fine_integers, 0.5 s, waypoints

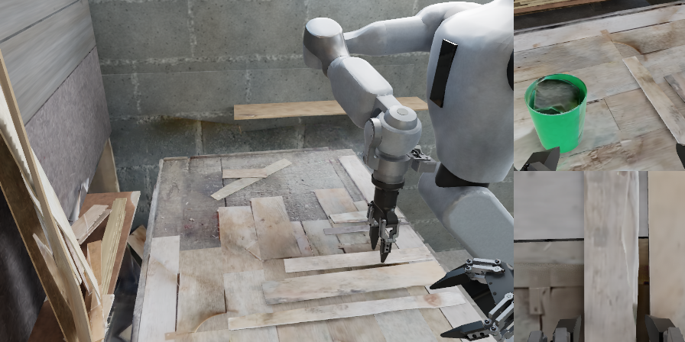R 252 159 18, -1 11 -99, -6 99 11, 52. L 276 450 155, 79 -21 -58, -24 -97 3, 90. Camera 581 867 639, -6 -87 -49, -100 6 1
25226,15857,1836,1008,-31333,-1671,5167,27639,44997,15472,26570,-3084,13660,8980

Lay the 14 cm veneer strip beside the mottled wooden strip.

28972,11618,6836,899,-31382,-1463,5071,27557,44978,15485,26495,-3101,13674,8980
